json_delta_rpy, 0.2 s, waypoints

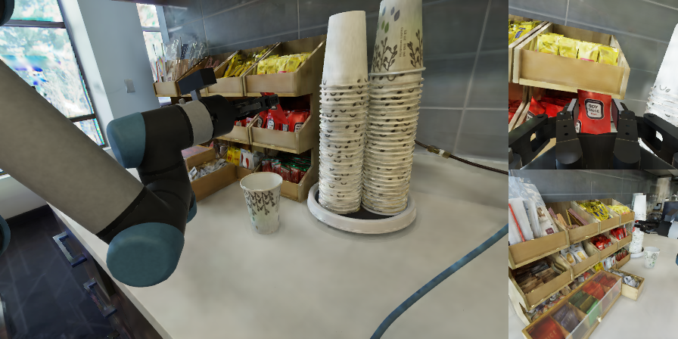R 622 -161 258, 99 -12 5, -12 -98 18, 40. Camera 208 -516 327, 66 65 -38, 67 -74 -10

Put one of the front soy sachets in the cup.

{"arm": {"position": {"x": -3.3, "y": -6.7, "z": -0.7}, "rotation": {"roll": 1.0, "pitch": 1.9, "yaw": -0.5}, "grip": 0.47}}
